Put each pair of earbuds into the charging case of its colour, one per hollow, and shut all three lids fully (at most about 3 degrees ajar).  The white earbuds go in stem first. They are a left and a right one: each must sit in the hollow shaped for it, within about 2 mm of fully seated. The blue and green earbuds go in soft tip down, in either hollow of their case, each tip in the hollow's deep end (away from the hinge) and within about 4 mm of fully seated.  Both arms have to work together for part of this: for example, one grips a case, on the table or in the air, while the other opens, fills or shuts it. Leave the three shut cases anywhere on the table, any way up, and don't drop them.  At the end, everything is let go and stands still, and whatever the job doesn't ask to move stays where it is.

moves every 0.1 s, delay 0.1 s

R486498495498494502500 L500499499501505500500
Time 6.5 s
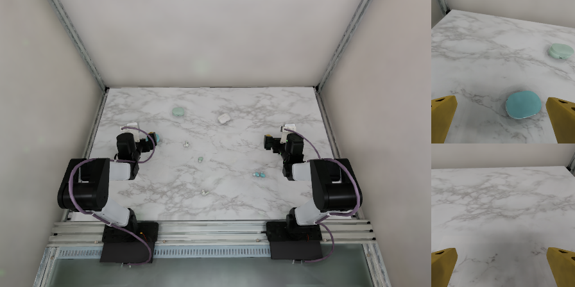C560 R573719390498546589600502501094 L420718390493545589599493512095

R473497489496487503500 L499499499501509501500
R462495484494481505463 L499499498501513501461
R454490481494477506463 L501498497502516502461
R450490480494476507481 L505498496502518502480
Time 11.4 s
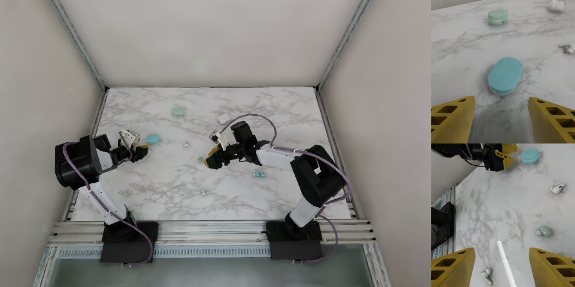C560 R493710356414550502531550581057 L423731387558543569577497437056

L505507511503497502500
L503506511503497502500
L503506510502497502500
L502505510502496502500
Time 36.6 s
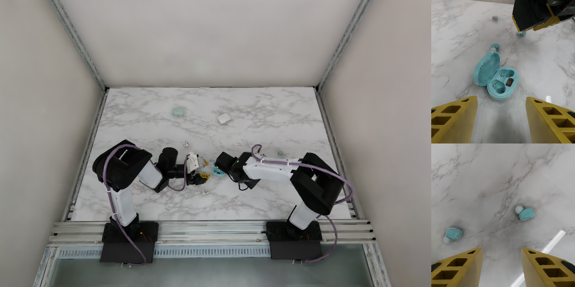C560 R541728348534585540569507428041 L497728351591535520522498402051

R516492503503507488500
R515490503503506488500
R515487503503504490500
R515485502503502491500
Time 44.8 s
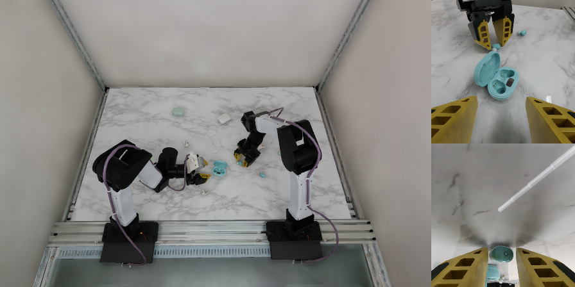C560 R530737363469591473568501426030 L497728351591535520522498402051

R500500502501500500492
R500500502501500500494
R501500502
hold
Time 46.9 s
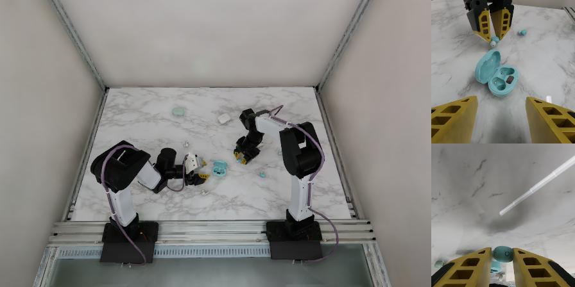C560 R528731365471594480571507430023 L495727351591535521523498403051

R495473492520483497500 L497497495
R496479492520483496500 L497498494
R494479495521483497500 L497499493
R492477498523482498500 L496500492
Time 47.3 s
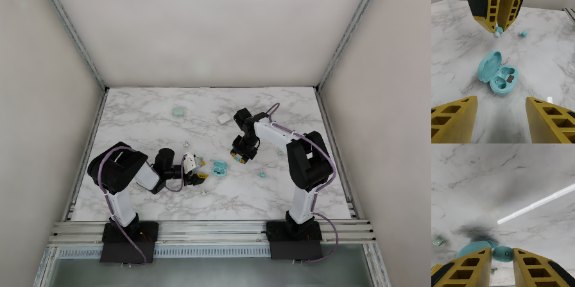C560 R525724362476597494582517445023 L494726351591535522524499403051

R491477499524482498500 L496500492
R490478500525482498500 L496500491499503500500
R489479501525483498500 L497501490498503500500
R488479502525483498500 L497501489498504500500
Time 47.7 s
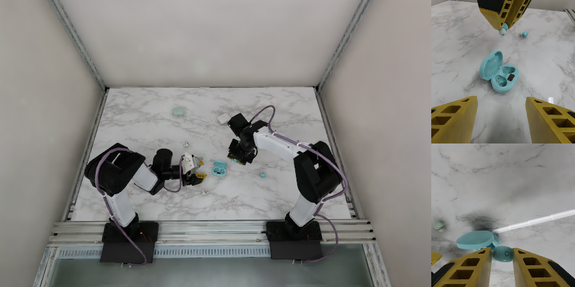C560 R522721359478597509590524464023 L493726350591535524526499403051

R488479502526483499500 L497501489498504500500
R487480503526483499500 L497501489498504500500
R487480503527483499500 L497502488498505501500
R485480505527483499500 L497502488498505501500
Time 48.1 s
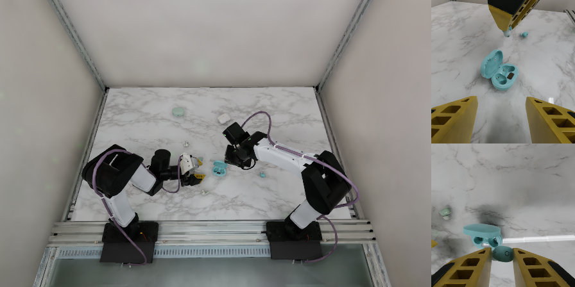C560 R519719357478594525595526486023 L491725350591534525526500404051

R484479505528483500500 L498503488498505501500
R483479506528483501500 L498506487497505501500
R483479506529483501500 L498508486496505501500
R482479507529484501500 L498508487496505501500
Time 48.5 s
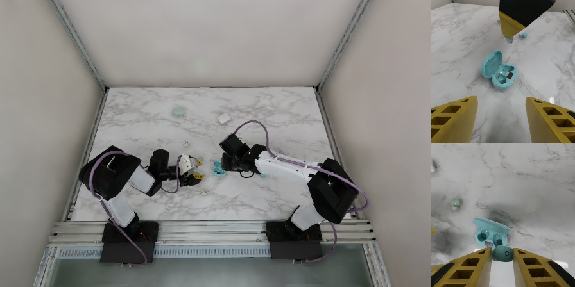C560 R515719355475588540597524508023 L490724349591534525526501403051

R482479508529484502500 L499507487497505501500
R481478508529484502500 L499506487497505500500
R481478508530484503500 L499507487497505500500
R480478508530483503500 L499506488498504500500
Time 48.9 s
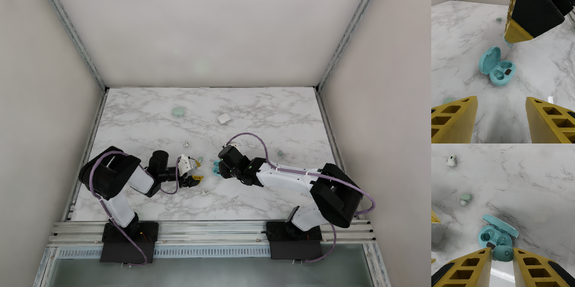C560 R512721354469580552594517530023 L489725348591535524526499403051

R480477508530483504500 L500505489499504500500
R479477509531483504500 L500504490499504500500
R478476509531483505500 L500503491500504500500
R478478508531483505500 L500503491500504499500
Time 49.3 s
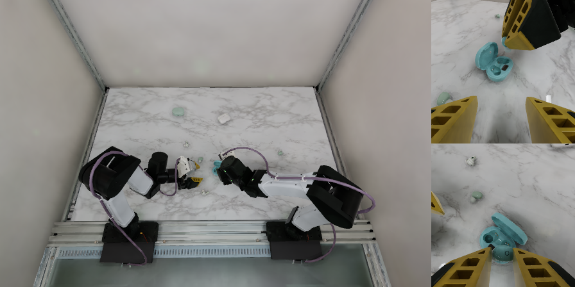C560 R509723353461568562587506549022 L489726347590536524526498403051

R478481507530483505506 L500503491500504499500
R481487507526485505500 L500503492500504499500
R482487507522488505506 L501503492500504499500
R500500500500500500500 L500500500500500500500
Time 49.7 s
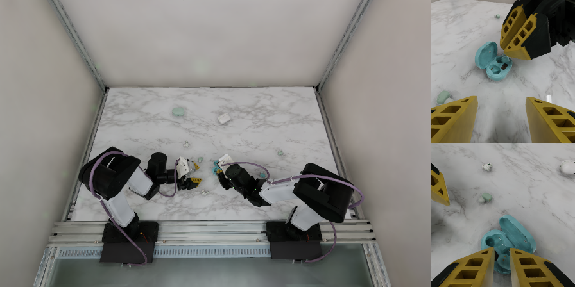C560 R508726353452557567578493562017 L488726346590535524526499404051

R500500500500500500506
R500498500
R497493502502500502506
R497493502
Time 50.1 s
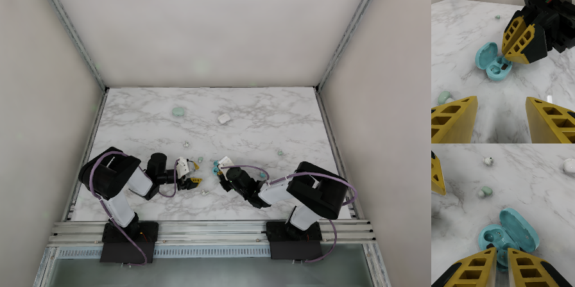C560 R508729352453557567577490563013 L488726346591535524526499404051

R497493502
R496493502
R497493502
R497489502
R497485502
R498484500500504502530
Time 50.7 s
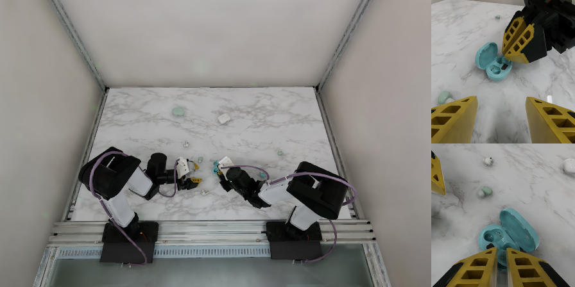C560 R508729352453557567577490563011 L488726346591535524526499404051

R499484499498509502530
R500487498496513502516
R500487499495516502500
R504487499493520503500
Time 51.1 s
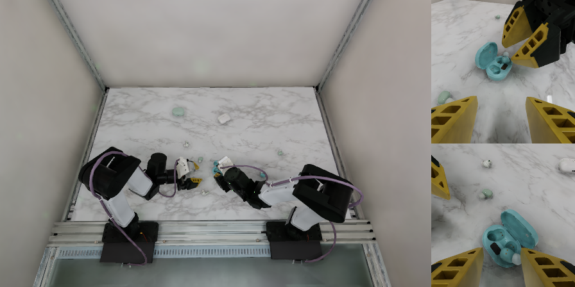C560 R508726351456558568581492558040 L488726346590535524526499404051

R506486499492524503500
R509486498491527503500
R511486497490529502500
R514488496490528501500
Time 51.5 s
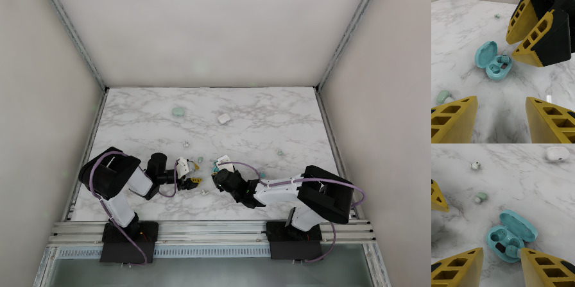C560 R507723349468562571591499542041 L488726346590535524526499404051

R517491496491527500500
R517497497494520498500
R516501498496514496500
R514503499498508495500
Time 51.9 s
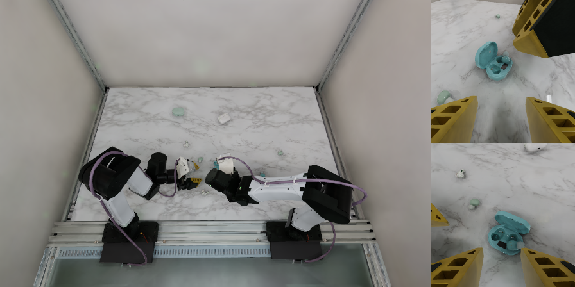C560 R508720348480566572597506522041 L488726346590535524526499404051

R509501500499505495500
R505498501500503496500
R503497501500503497500
R502497501500502498500
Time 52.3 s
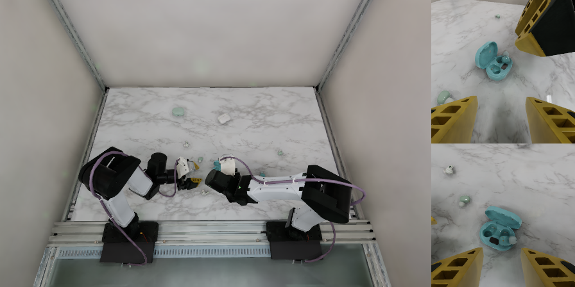C560 R510721348485568571598504518041 L488726346590535524526499404051

R502499500
R503500500
hold
hold
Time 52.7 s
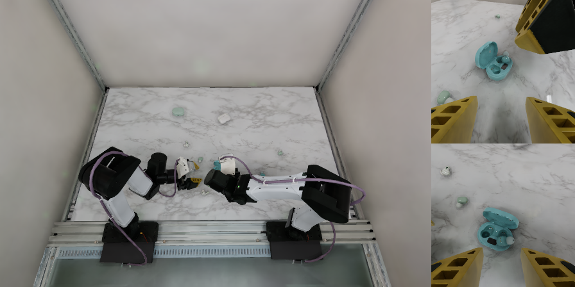C560 R511721348487569572599502516041 L488726346590535524526499404051

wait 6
R500505504500500500500
R501510507500500499500
R500516510
R499519510500500499500
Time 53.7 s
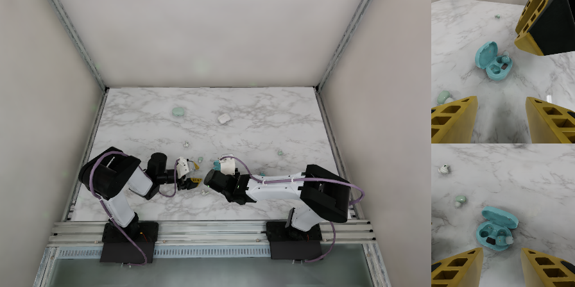C560 R511722348488569572599501516041 L488726346590535524526499404051

R499518509
R499517507
R499515506
R500515504
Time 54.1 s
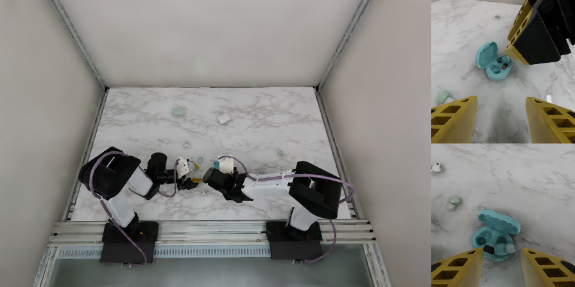C560 R510725352489568572599500514041 L488726346590535524526499404051

R501516503499498499500
R502517503
R503516501
R504514500
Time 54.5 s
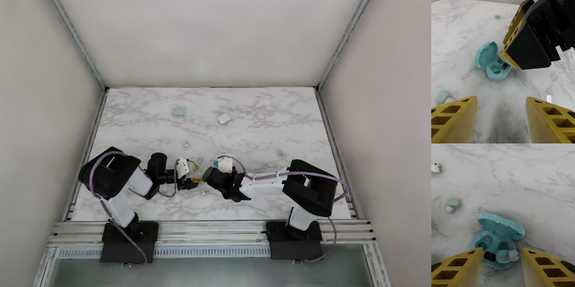C560 R510727353489568573599500514041 L488726346590535524526499404051

R504514499
R504514500
R505515499498498499500
R505513498498498499495
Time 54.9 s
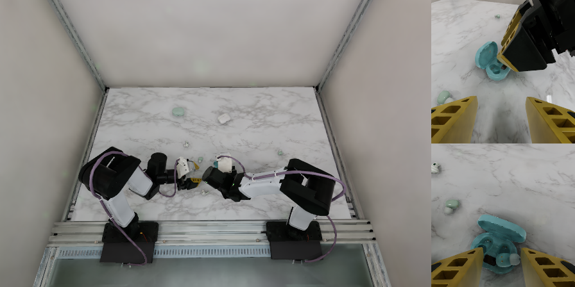C560 R509728354489567573599500514041 L488726346590535524526499404051

R505512498498498499495
R504511498497498499495
R504512497497498499500
R504510497
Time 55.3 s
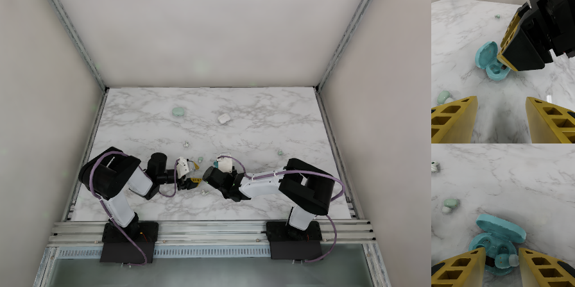C560 R510729354489568573599500515035 L488726346590535524526499404051

R502506498
R500502500
hold
R500500500500501500495
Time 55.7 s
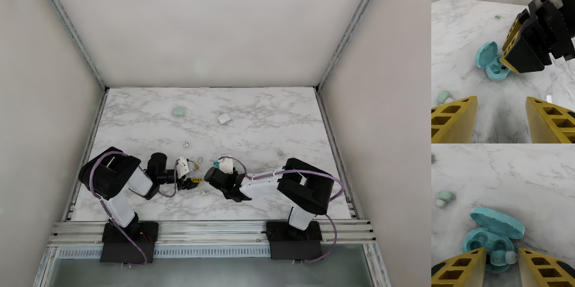C560 R510731354488569571599500516035 L488726346590535524526499404051

R500500500500501500495
R501500500500501500494
hold
hold
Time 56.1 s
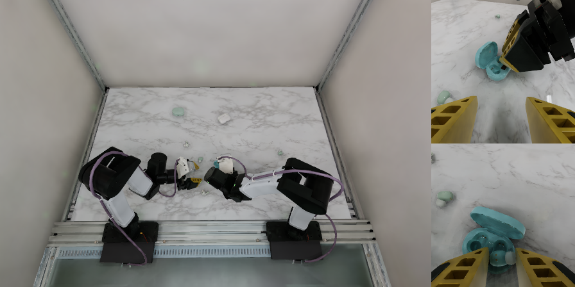C560 R510731354488569571599500516028 L488726346590535524526499404051

hold
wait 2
R500499500500500500495
R500499500500500500495
R500499500500500500492
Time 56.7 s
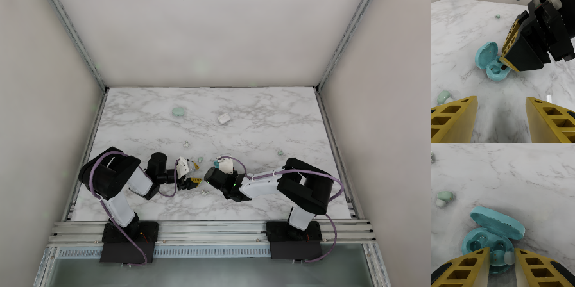C560 R510731354488569571599500516026 L488726346590535524526499404051

R500499500500500500495
R500499500500500500495
R500500500500500500506
hold
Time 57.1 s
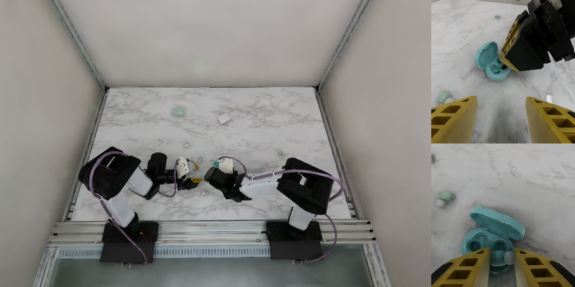C560 R510731354488569571599500516026 L488726346590535524526499404051

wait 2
R500495500 L494499502500497500500
R500491500 L488498504501495500500
R501484499 L482497505501493500500
R501478499 L479496504500492500500
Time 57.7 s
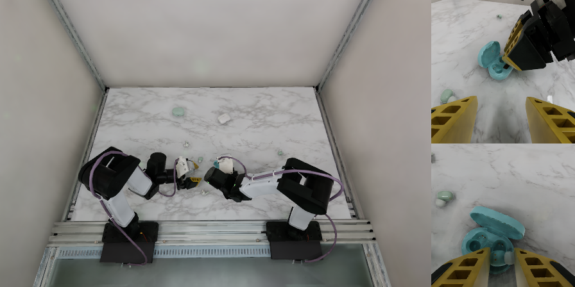C560 R510731354488569571599500516026 L487726347590535525527499404051

R497469500494504502500 L480494502501493500500
R493464501488507504500 L481495500500494500500
R490466499482509505500 L480498499499494500500
R494474495477510504500 L479500497498494501500
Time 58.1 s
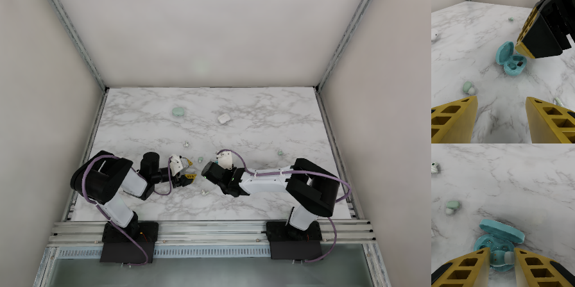C560 R509723355490573568599502512026 L481724350588534534536500407051

R495484489474510502500 L479500497498495501500
R493491487473510501500 L480499496498496501500
R488501485471510500500 L481500496498497500500
R486507483470510500500 L482502494497497500500
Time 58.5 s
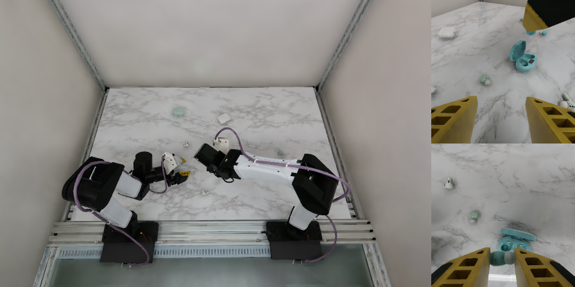C560 R503714356491584554599511500026 L475722353585534541543501410051

R484509483470510501500 L483503493497497500500
R483508484470511501500 L484502492498497501500
R481510485471511502500 L485501493498497501500
R480512485471511502500 L485502493498498500500
